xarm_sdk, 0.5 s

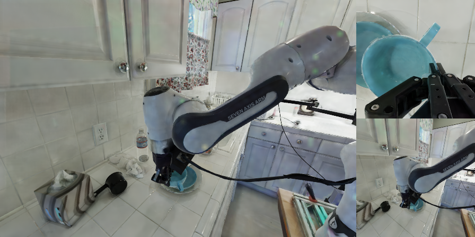R 606 177 128, -2 -15 -99, 7 99 -15, 4. Camera 409 541 529, 39 -86 -34, -91 -42 4
arm.set_servo_cartesian([606.1, 177.4, 127.5, -171.4, -0.3, 175.7])
arm.set_gripper_position(40)

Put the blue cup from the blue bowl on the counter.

arm.set_servo_cartesian([621.7, 248.1, 105.5, -171.2, -0.6, 175.0])
arm.set_gripper_position(4)
